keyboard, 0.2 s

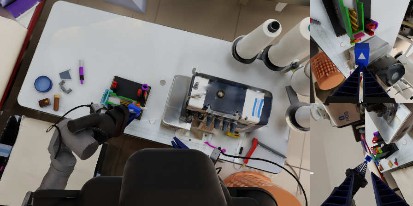R 71 953 38, -53 19 83, -13 95 -30, 38. L -74 982 137, 51 77 38, 31 -57 76, 8. Camera 1159, 0 98 18, 100 0 0

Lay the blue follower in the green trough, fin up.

L> a9 f3 w7 k2 q1 j2 x8
